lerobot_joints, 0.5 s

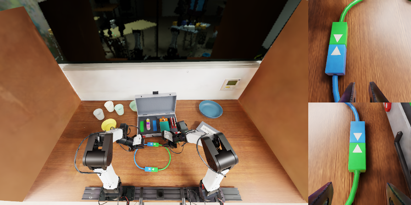R joints 17 102 48 -13 -45 -60, 295 -28 50, 5 76 -64, 100 -5 1, 52. L joints -1 102 50 -40 49 94, 264 121 47, -4 -76 -64, -100 5 1, 15. Camera -75 20 878, 68 2 -74, 1 -100 -2
{"right_j1.pos": 17.4, "right_j2.pos": 101.8, "right_j3.pos": 48.3, "right_j4.pos": -12.6, "right_j5.pos": -45.0, "right_j6.pos": -60.4, "right_grip.pos": 55, "left_j1.pos": -0.5, "left_j2.pos": 102.0, "left_j3.pos": 49.9, "left_j4.pos": -40.1, "left_j5.pos": 49.2, "left_j6.pos": 94.2, "left_grip.pos": 16}

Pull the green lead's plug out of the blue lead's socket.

{"right_j1.pos": 17.7, "right_j2.pos": 102.1, "right_j3.pos": 48.0, "right_j4.pos": -12.9, "right_j5.pos": -44.8, "right_j6.pos": -60.4, "right_grip.pos": 55, "left_j1.pos": -0.6, "left_j2.pos": 102.1, "left_j3.pos": 49.9, "left_j4.pos": -40.1, "left_j5.pos": 49.3, "left_j6.pos": 94.2, "left_grip.pos": 15}
